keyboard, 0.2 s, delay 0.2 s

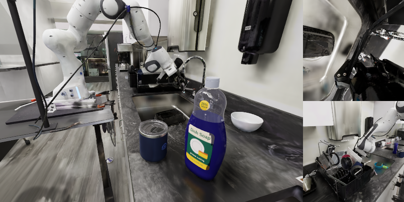R 236 237 1002, 61 75 26, 52 -62 59, 48. Camera 464, 0 33 94, 100 0 0

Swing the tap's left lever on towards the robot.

> d1
